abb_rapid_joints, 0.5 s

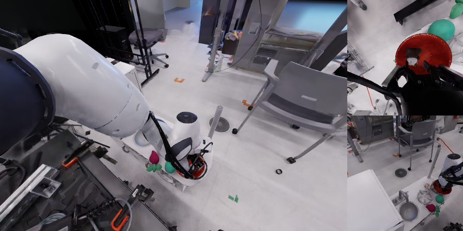R joints 1 83 -15 -79 12 159 4, 594 -165 68, -5 -18 -98, 28 94 -18, 55. Camera 393 -235 719, 48 41 -77, 61 -79 -5
MoveAbsJ [1.2,82.8,-14.9,-79.0,11.7,159.4,4.3], vmax, fine, tool0;
g_MoveTo 54.7;

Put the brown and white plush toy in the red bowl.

MoveAbsJ [1.1,72.6,-10.2,-87.3,5.6,161.9,-12.5], vmax, fine, tool0;
g_MoveTo 55.0;
